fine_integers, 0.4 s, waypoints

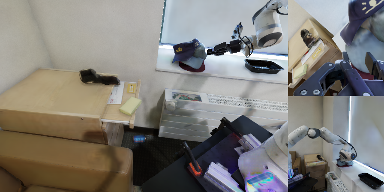R 558 -418 166, 66 64 -39, 30 -70 -65, 36. Camera 61 409 485, 63 -45 -63, -53 -84 6
55821,-41762,16589,-21183,162,-9988,3612

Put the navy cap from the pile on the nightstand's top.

59734,-39855,14450,-19367,2174,-10684,3552
